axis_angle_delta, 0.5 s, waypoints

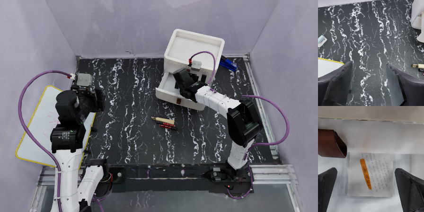R 436 -131 134, 80 -28 -54, -31 -95 3, 90. L 251 286 323, 94 -14 -31, -14 -99 -1, 54. Camera -178 32 975, 50 0 -87, -1 -100 -1

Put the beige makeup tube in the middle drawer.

right position: -6.3 5.6 8.4; rotation: 0.05 0.47 0.88 30.8; gripper: 5.0
left position: 0.0 0.0 0.0; gripper: 5.4
